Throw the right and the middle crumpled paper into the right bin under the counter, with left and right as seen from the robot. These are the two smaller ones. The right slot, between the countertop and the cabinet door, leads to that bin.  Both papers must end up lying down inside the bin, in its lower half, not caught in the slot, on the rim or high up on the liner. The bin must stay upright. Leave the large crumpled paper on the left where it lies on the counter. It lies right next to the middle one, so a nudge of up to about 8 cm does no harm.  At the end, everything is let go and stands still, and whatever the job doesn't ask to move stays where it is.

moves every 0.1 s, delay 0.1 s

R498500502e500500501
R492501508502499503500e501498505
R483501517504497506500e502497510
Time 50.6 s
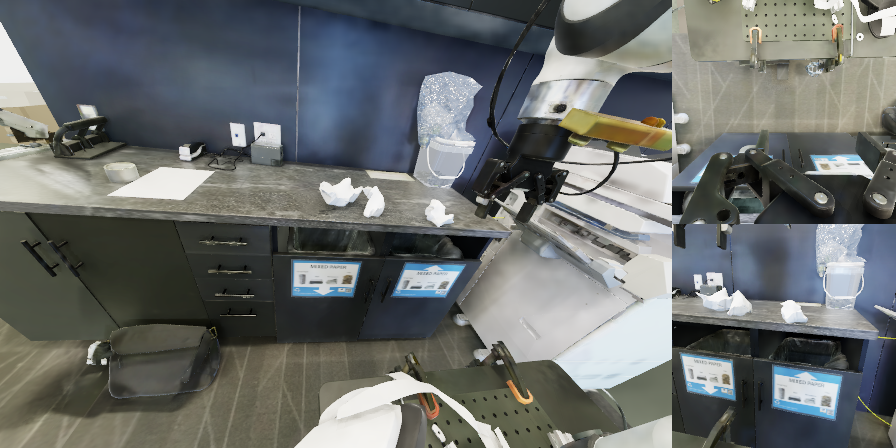C533 R582545335498599485400497492088e594452229

R472502529506496511500e503495518
R462502541508494515500e504492526
R455502552511493517500e504491535
R451501562513493519500e503490542
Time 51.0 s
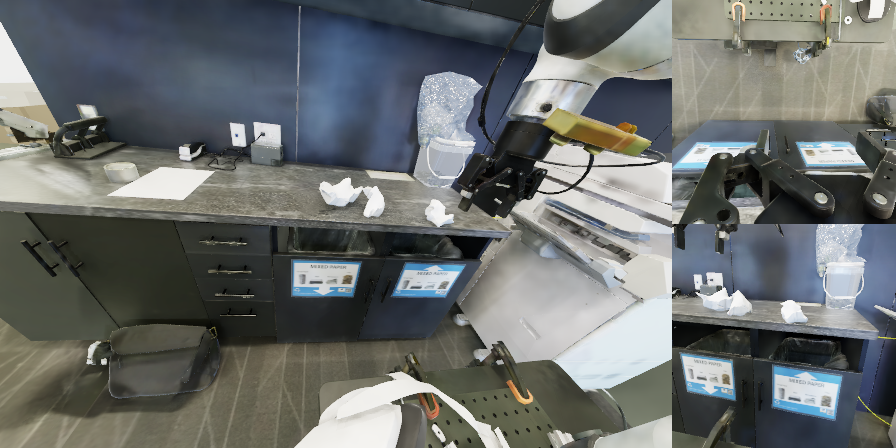C533 R574546343489599492401488489088e595451232

R448501570515494520500e502490548
R449501577517496520500e499491554
R453502583518498518500e496492559
R459504588520500516500e492495562
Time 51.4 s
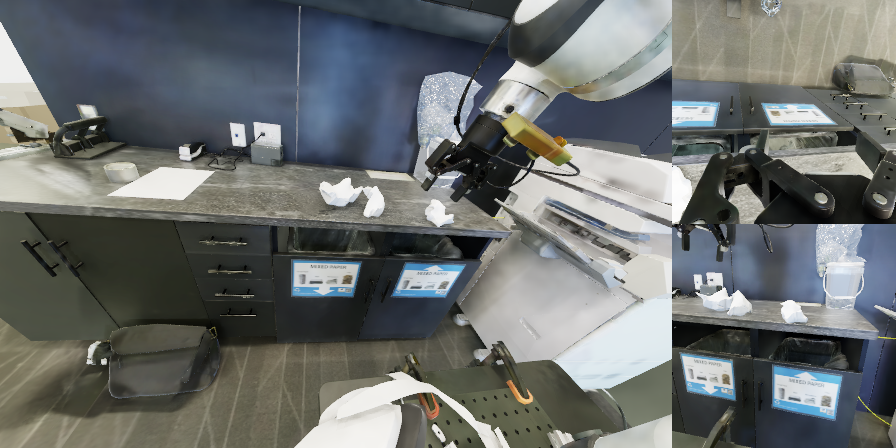C533 R559546362469595508406471481088e595449244

R468507591521502513500e487497565
R478511593522505509500e483501566
R491516591523509504500e478504566
R503522587522511498500e473508565
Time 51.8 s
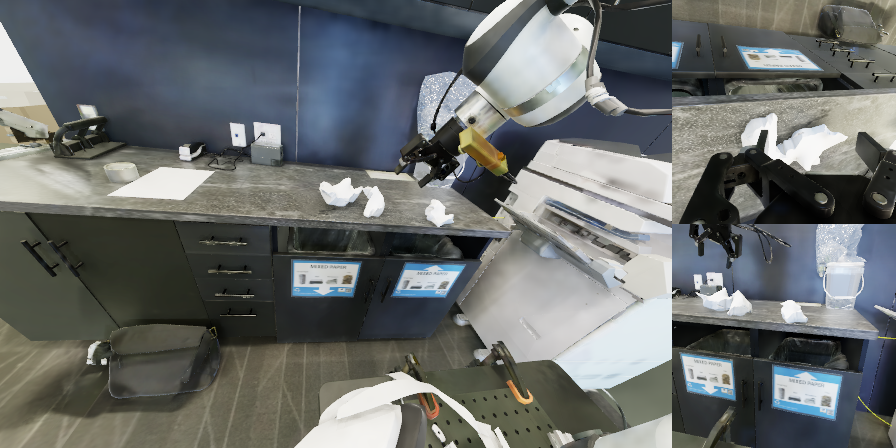C533 R550547384458587527410463477088e593447258

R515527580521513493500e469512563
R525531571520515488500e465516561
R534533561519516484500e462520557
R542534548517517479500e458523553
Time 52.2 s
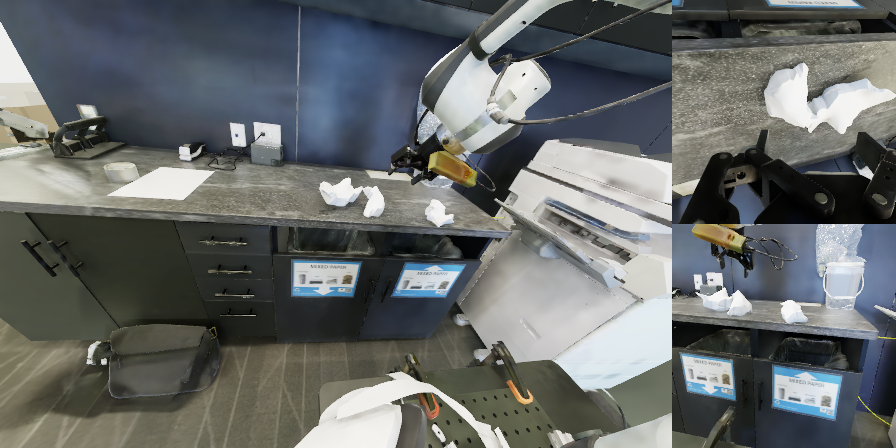C533 R554555409468578553405472484088e584450277

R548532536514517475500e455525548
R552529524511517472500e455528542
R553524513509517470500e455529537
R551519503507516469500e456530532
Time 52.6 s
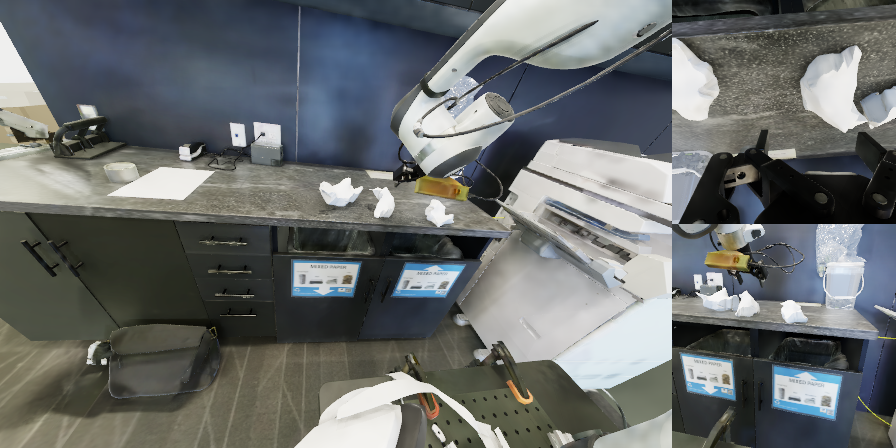C533 R566564417493575566400492498088e575456289

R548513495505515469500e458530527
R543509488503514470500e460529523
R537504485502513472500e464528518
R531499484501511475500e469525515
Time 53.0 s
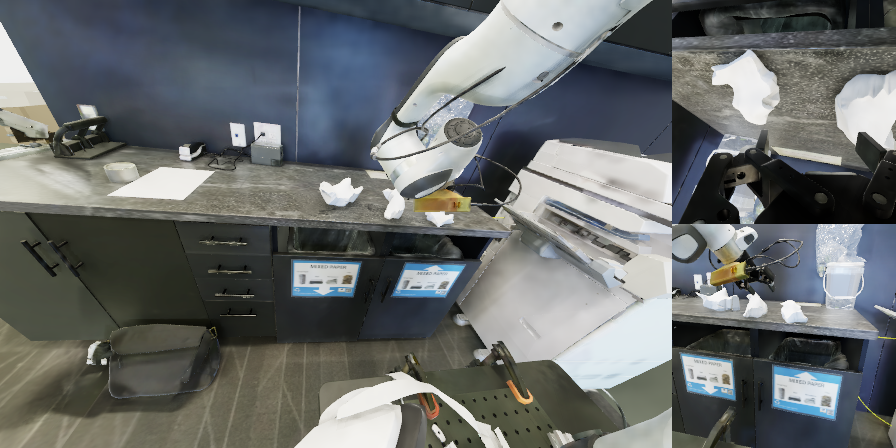C533 R582570414529568568404524517088e562464297

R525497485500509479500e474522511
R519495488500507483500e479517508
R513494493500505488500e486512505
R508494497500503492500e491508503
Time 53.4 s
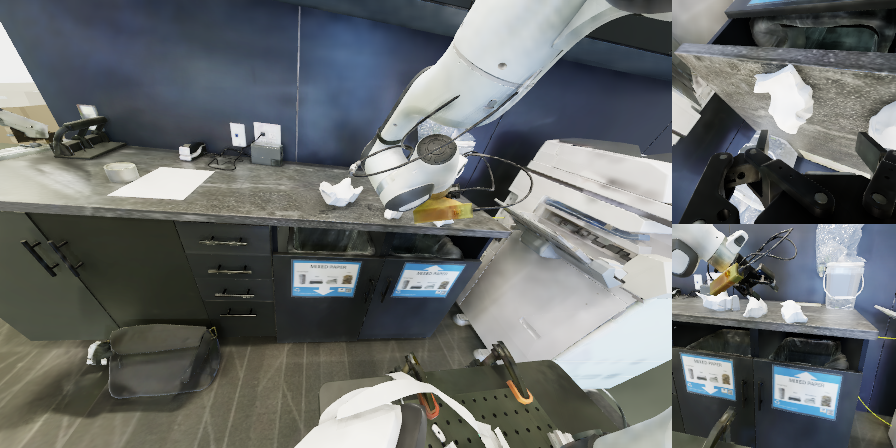C533 R589571408548560564413542526088e555470300

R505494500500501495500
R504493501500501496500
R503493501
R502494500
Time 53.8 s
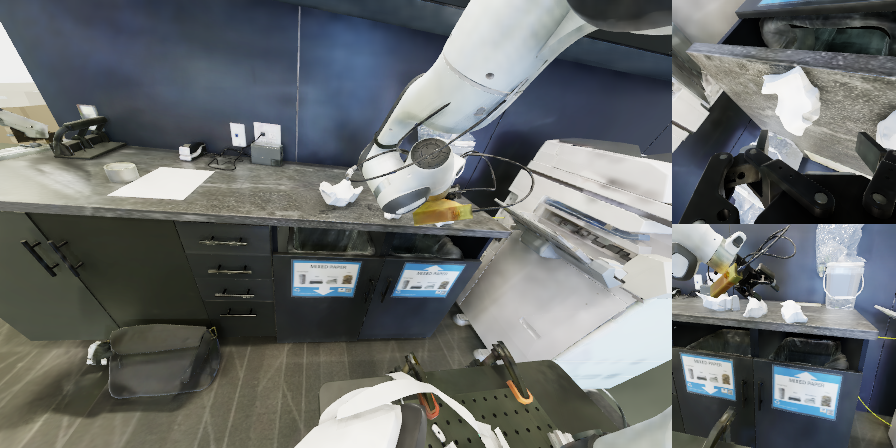C533 R590571408551558563415545527088e554471301

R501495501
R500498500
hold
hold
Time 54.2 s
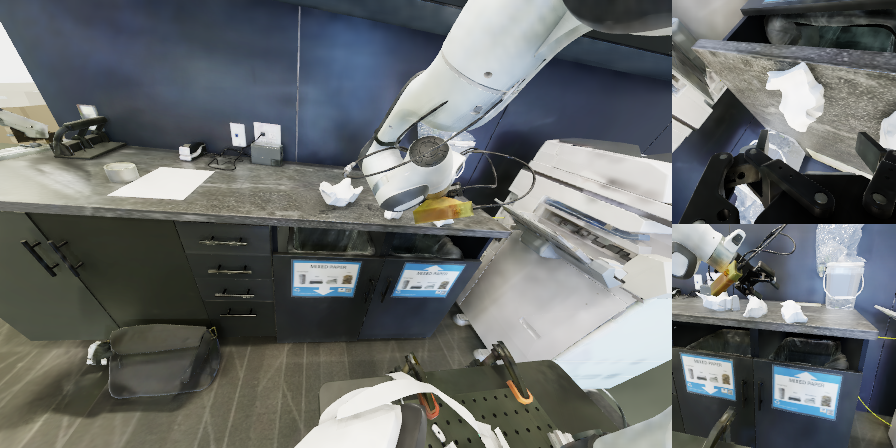C533 R590570408552557563416547527088e553471301

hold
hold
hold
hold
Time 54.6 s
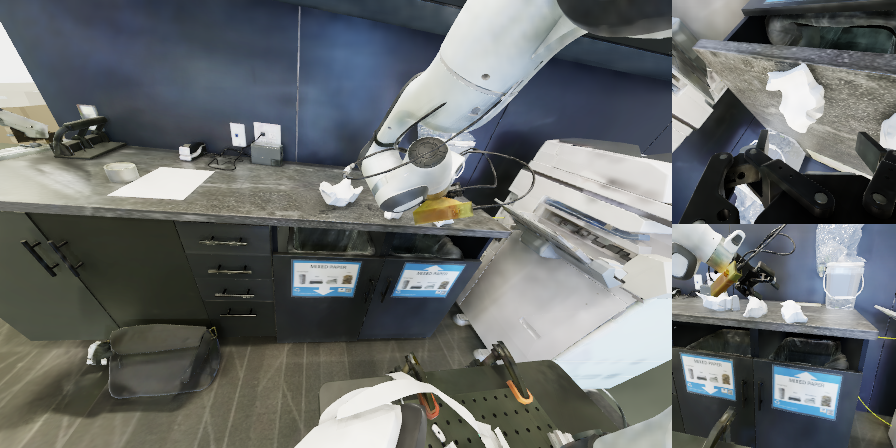C533 R591570408553557563416547527088e553472301

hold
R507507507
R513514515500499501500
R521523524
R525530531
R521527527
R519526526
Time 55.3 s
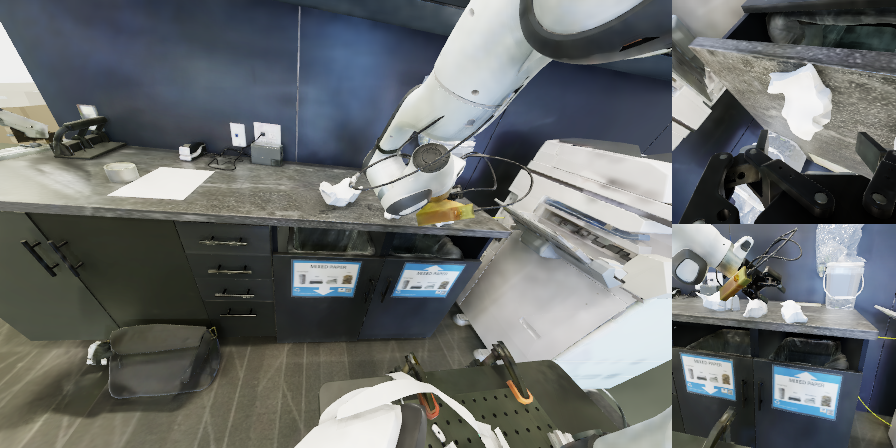C533 R596574413553557563416548527088e552475305

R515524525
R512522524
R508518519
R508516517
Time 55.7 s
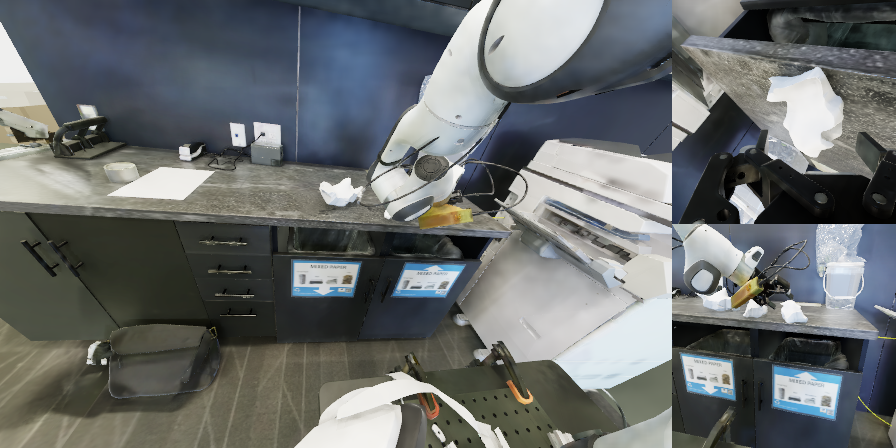C533 R601579418553556563417549527088e551481310

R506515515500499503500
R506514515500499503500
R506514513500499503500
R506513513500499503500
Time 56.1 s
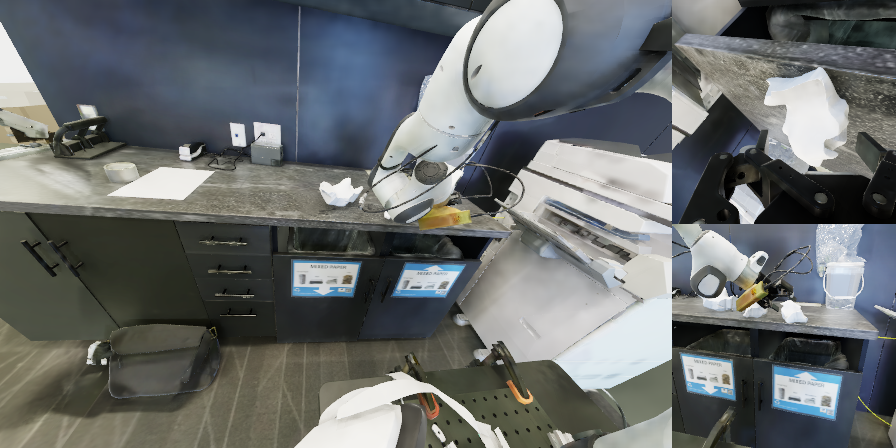C533 R603582421554556563417549527088e551484312

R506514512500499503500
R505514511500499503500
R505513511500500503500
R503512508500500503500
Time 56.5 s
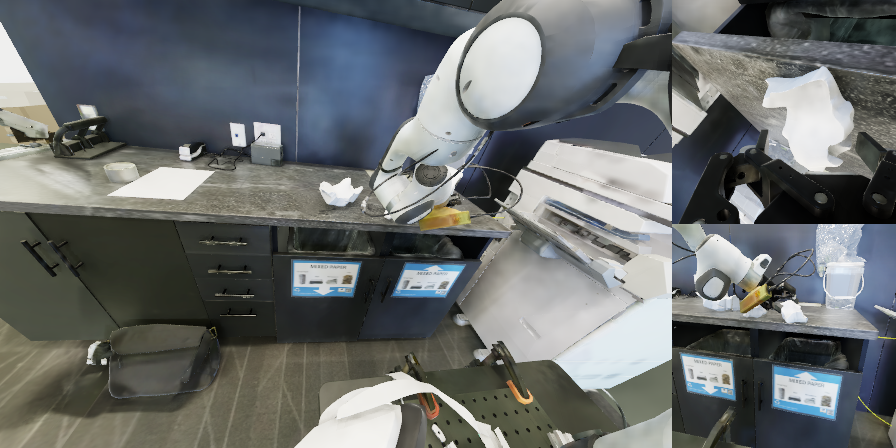C533 R605583424554556563417549527088e551486314

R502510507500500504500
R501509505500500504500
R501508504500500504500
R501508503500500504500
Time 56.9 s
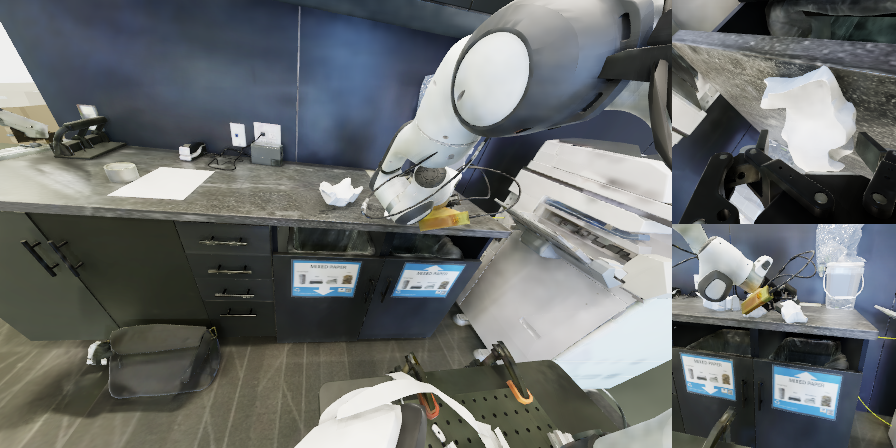C533 R605584425554556563417549527088e551487315

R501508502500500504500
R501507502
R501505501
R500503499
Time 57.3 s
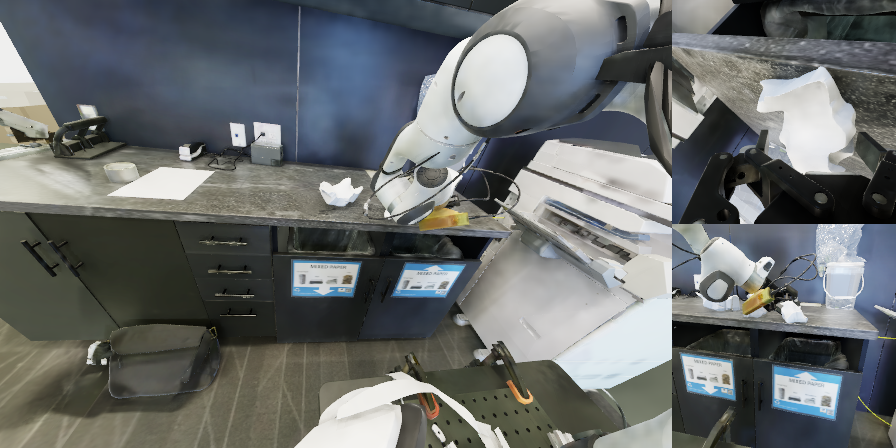C533 R606585426552557563416547528088e552487315

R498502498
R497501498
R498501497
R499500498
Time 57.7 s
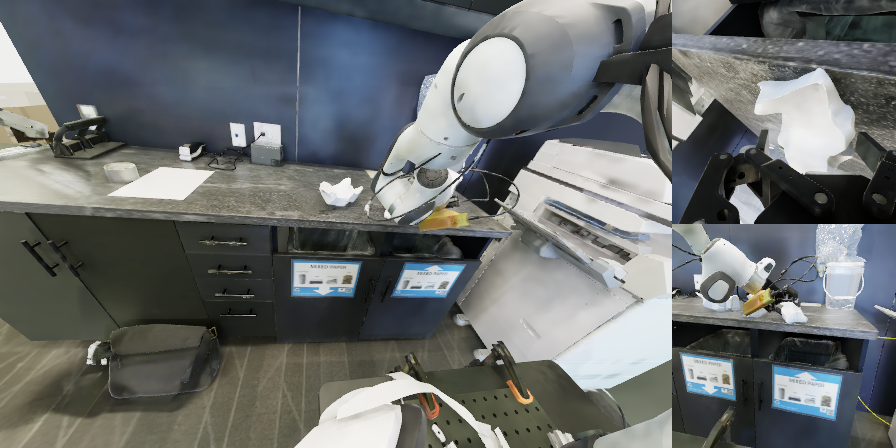C533 R606586426552557563415546527088e552488315

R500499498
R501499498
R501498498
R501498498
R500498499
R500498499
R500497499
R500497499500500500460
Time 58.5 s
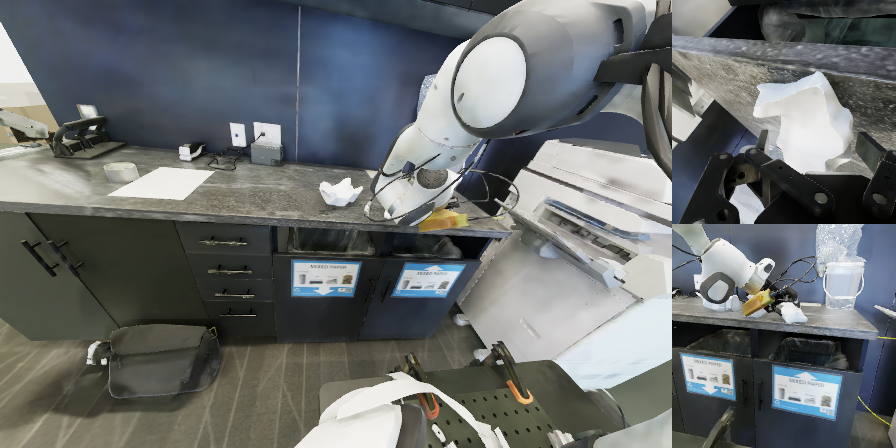C533 R606587426552558563416546527088e552488315

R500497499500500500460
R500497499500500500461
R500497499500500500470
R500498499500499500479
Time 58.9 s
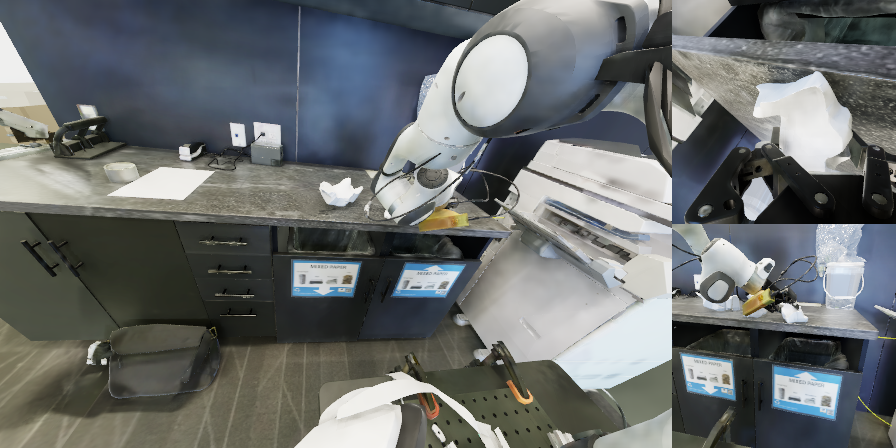C533 R606586426552558563415546527066e552487315

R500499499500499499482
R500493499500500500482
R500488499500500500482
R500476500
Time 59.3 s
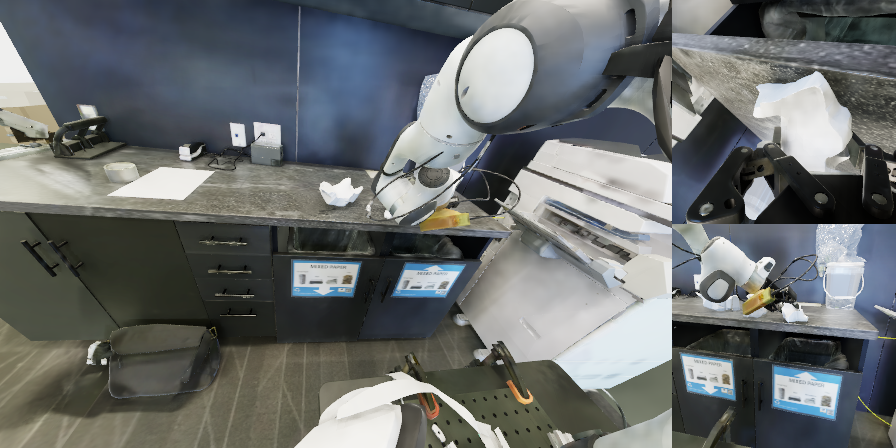C533 R606586425551558563415546526064e552487315

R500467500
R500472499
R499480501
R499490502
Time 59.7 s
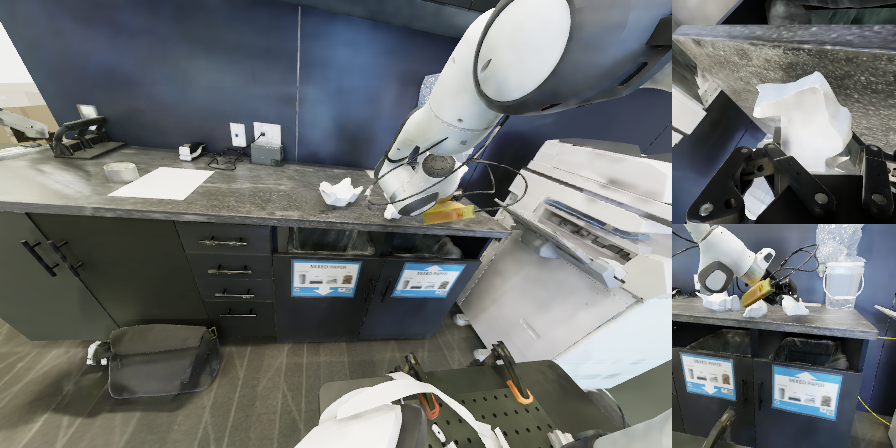C533 R606578425551557564415546527064e554482313

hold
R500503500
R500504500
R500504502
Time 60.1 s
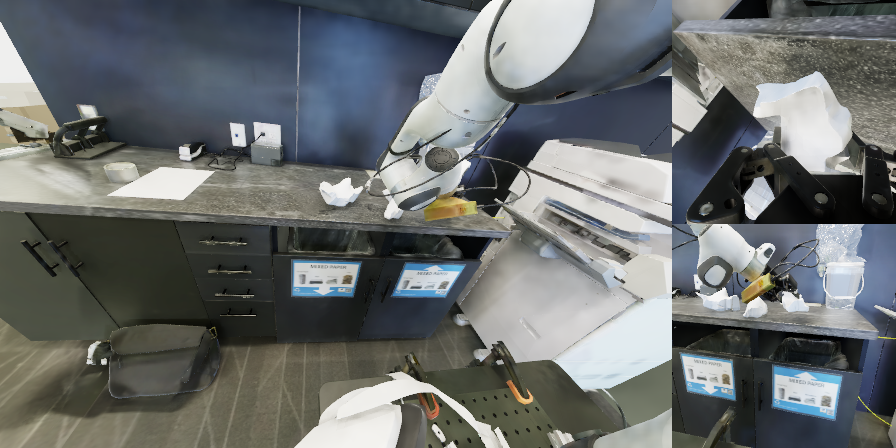C533 R606576425551558564415546527064e555480312

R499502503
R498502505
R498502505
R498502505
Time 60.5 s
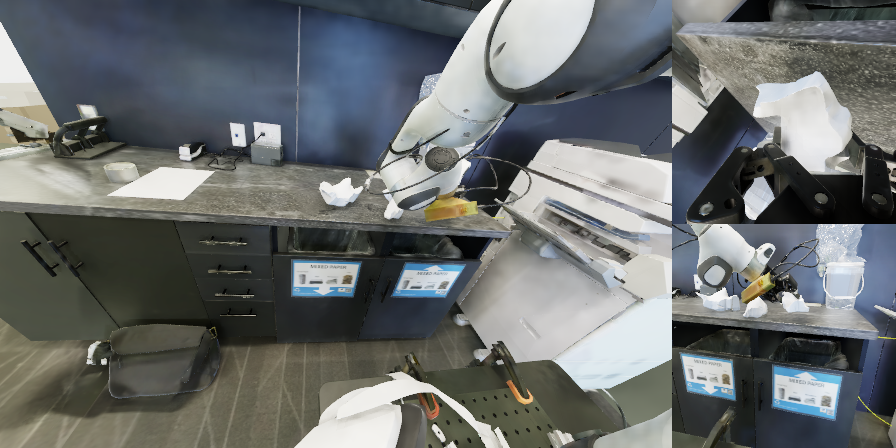C533 R606576424551558563415546526064e555480312

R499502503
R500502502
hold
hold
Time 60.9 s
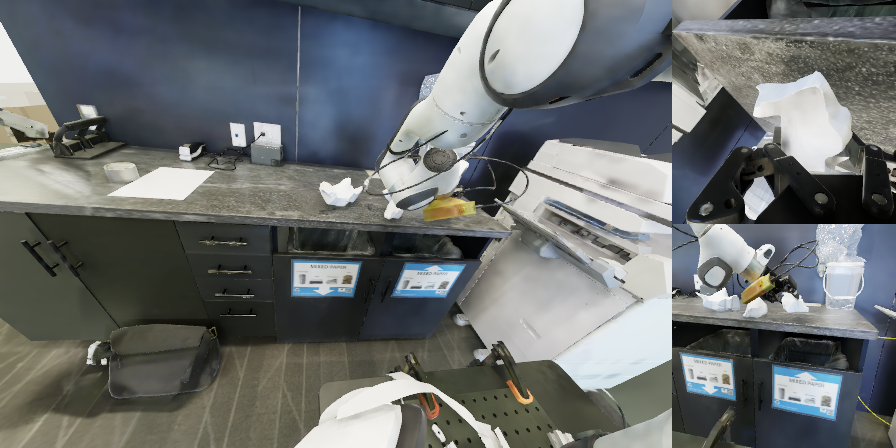C533 R605577425551558564415546526064e555481312

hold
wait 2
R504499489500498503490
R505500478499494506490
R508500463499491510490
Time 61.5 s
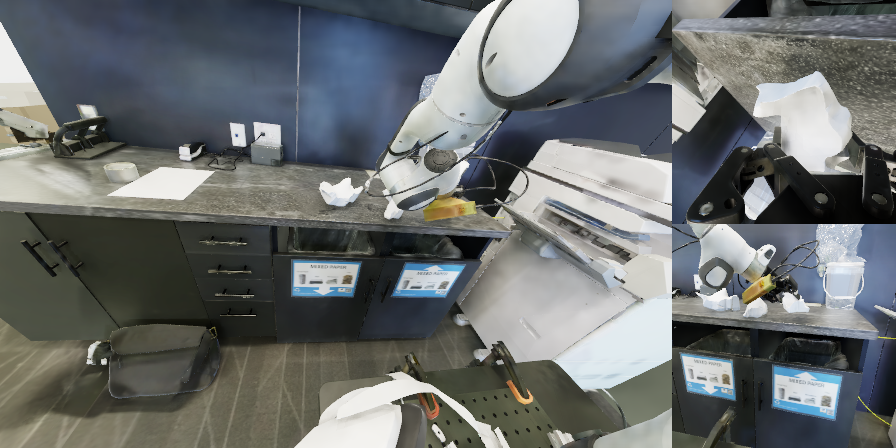C533 R606576426551557565415546526064e555481312

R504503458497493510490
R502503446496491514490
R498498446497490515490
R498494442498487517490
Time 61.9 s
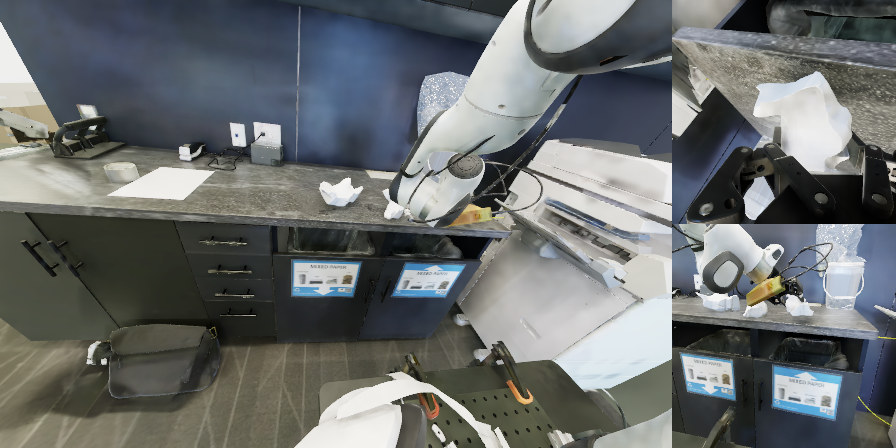C533 R611579420543561567411542519064e563473308

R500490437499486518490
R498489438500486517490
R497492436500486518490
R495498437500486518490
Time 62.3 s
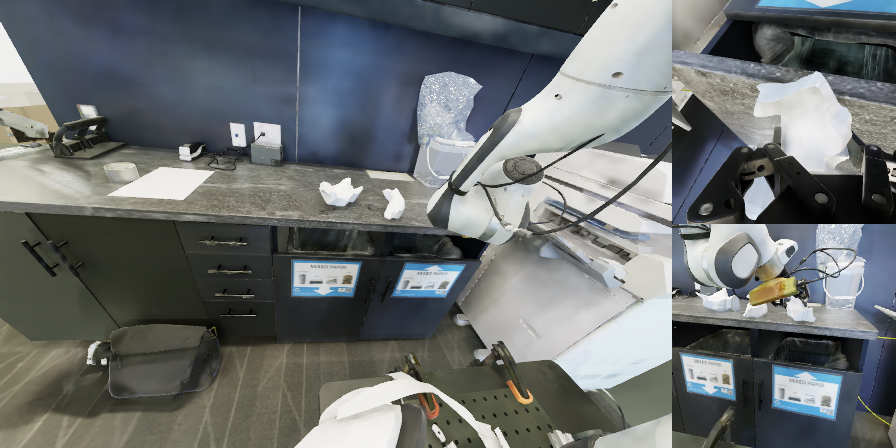C533 R615580407526567569405530506064e583462301

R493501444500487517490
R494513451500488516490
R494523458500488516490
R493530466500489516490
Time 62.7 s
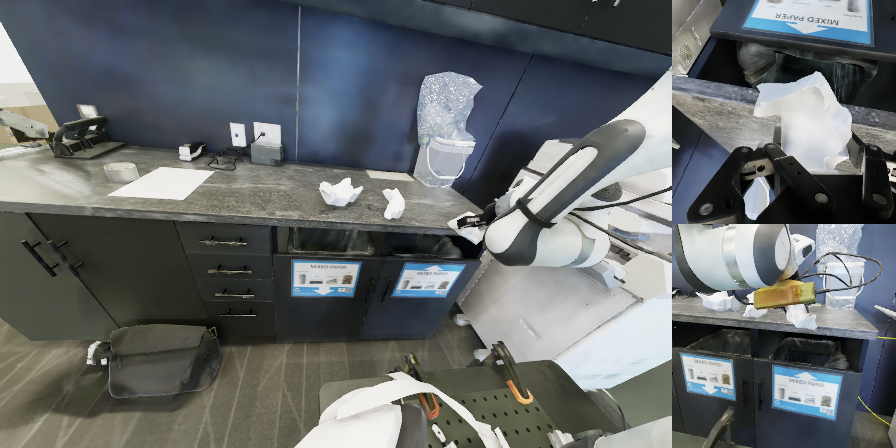C533 R618581395509570571402519494064e596457294

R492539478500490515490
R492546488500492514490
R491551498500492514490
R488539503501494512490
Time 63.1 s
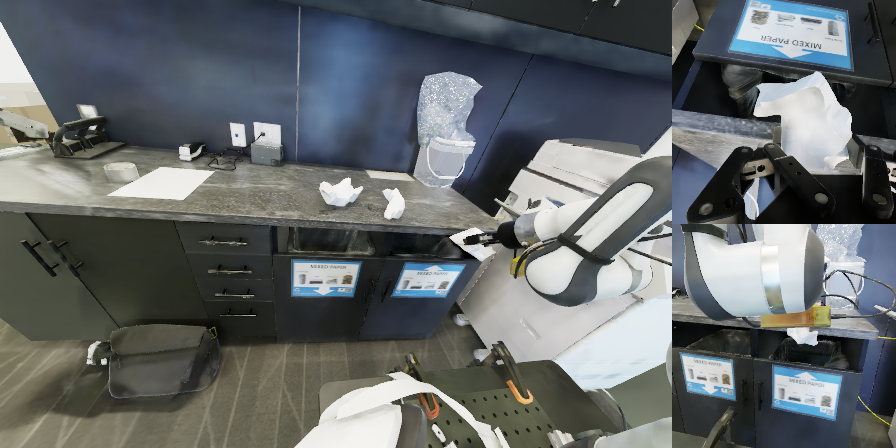C533 R622592385495572570402509484064e608463300

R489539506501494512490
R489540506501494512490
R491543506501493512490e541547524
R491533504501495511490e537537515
